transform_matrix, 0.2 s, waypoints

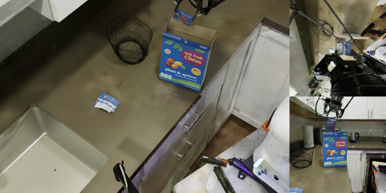R 461 77 325, 13 27 -95, -81 -52 -26, 62. Camera -263 732 1202, 48 -33 -81, -56 -83 0
matrix: 0.567 -0.812 0.134 0.461 -0.810 -0.521 0.270 0.077 -0.150 -0.262 -0.953 0.325; gripper: 0.062

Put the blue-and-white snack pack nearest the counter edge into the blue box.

matrix: 0.569 -0.814 0.121 0.458 -0.806 -0.522 0.278 0.080 -0.163 -0.255 -0.953 0.272; gripper: 0.027
